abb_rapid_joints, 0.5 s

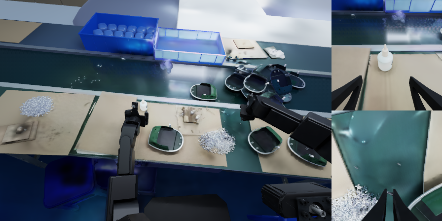R joints -61 39 77 -78 -82 -55 69, 512 -290 80, 8 -4 -100, -30 -95 2, 9. L joints 16 -20 -1 82 22 -11 -32, 560 297 99, 90 -16 -41, -17 -99 0, 74. Camera 91 206 775, 57 -6 -82, -5 -100 5
T_ROB_R: MoveAbsJ [-60.9,38.7,77.2,-78.1,-82.1,-55.0,68.7], vmax, fine, tool0;
T_ROB_R: g_MoveTo 8.9;
T_ROB_L: MoveAbsJ [16.0,-20.4,-1.3,82.1,22.0,-11.4,-32.5], vmax, fine, tool0;
T_ROB_L: g_MoveTo 73.9;

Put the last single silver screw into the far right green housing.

T_ROB_R: MoveAbsJ [-60.3,47.7,74.0,-79.6,-84.1,-51.5,67.5], vmax, fine, tool0;
T_ROB_R: g_MoveTo 1.5;
T_ROB_L: g_MoveTo 74.5;
